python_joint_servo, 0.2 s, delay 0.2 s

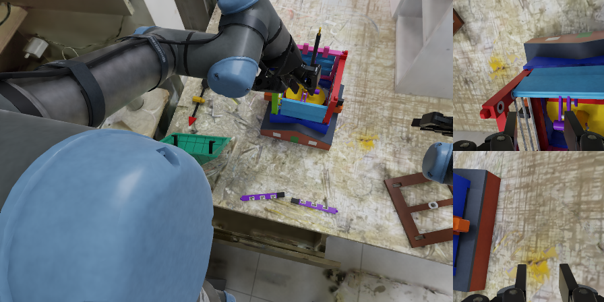R joints -96 -120 -127 1 122 3, 543 -308 154, 40 49 -78, 7 -86 -51, 26. L joints -91 -103 -113 -49 64 -170, 530 0 264, 8 -43 -90, 25 88 -40, 38. Camera 91 7 885, 36 21 -91, 23 -96 -13
right.servo_j([-1.677, -2.086, -2.223, 0.014, 2.128, 0.054])
right.gripper.move(0.026)
left.servo_j([-1.594, -1.796, -1.972, -0.850, 1.124, -2.966])
left.gripper.move(0.038)

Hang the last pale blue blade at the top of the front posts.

right.servo_j([-1.709, -2.092, -2.160, -0.115, 2.118, 0.110])
left.servo_j([-1.550, -1.794, -1.968, -0.926, 1.029, -2.874])
